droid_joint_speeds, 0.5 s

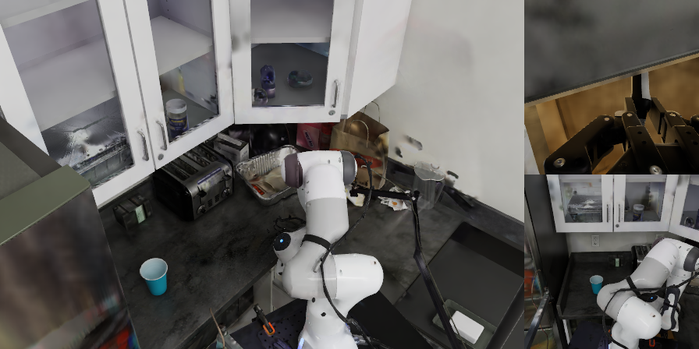R joints -29 59 -2 -124 -106 157 -15, 299 -222 -87, -14 -40 -91, -99 2 15, 23. Camera -559 563 1519, 63 -40 -66, -53 -85 0

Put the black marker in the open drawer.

[0.02, 0.05, 0.00, 0.03, -0.05, -0.06, 0.04, 0.60]
